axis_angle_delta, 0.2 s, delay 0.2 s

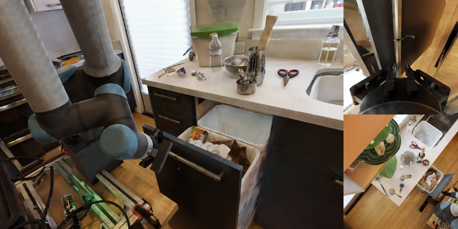R 148 -220 -76, 62 34 -71, -76 0 -65, 28. Camera -165 -643 369, 60 62 -51, 65 -74 -13

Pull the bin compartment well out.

position: -3.1 -0.1 0.0; rotation: -0.16 0.99 0.00 1.2; gripper: 2.8
